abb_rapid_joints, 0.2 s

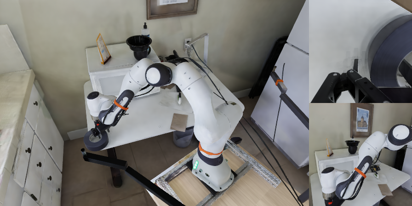R joints 5 58 29 -92 -41 140 44, 572 347 26, 1 0 -100, -17 99 0, 70. Camera -293 542 1059, 60 -42 -68, -58 -82 0
MoveAbsJ [5.0,58.3,29.0,-91.9,-41.0,139.9,44.2], vmax, fine, tool0;
g_MoveTo 70.3;

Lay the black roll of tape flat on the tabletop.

g_MoveTo 30.1;
